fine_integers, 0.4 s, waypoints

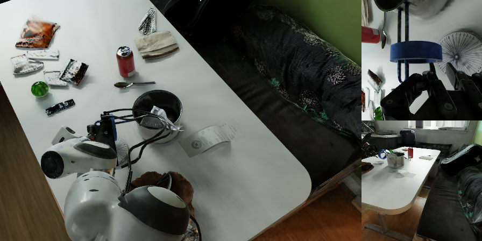R 657 392 66, 62 -27 -74, -77 -2 -64, 27. Camera -25 231 1106, 57 -8 -82, -15 -99 0
65673,39213,6606,-18126,19704,-9530,2676

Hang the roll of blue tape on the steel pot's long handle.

63302,40227,9843,-18136,19706,-9581,2707
